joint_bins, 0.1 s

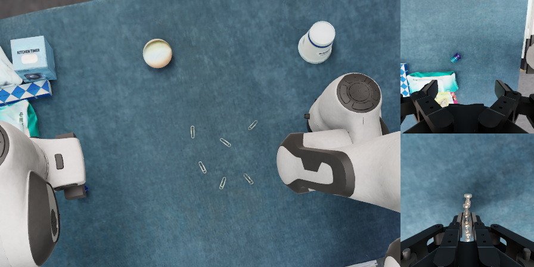R joints -3 0 1 -164 5 165 56, 358 -260 52, 1 2 -100, -96 29 0, 12. L joints 0 -40 -1 -153 1 113 46, 332 247 301, -1 2 -100, -100 3 1, 85. Camera 156 35 1248, 22 -5 -97, -23 -97 0

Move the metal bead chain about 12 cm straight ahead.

131 131 131 132 135 128 128 0 128 128 128 128 128 128 128 255
